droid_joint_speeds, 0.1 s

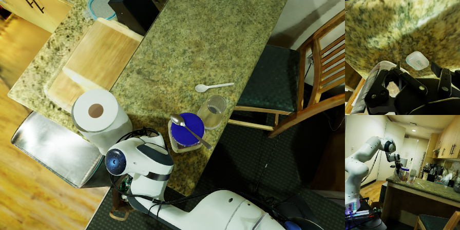R joints 11 35 14 -85 -35 113 103, 686 178 25, 15 -39 -91, 91 41 -3, 78. Camera 520 203 997, 22 -13 -97, -49 -87 0

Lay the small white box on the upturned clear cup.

[0.00, 0.02, -0.02, -0.03, -0.01, 0.06, 0.03, 0.10]
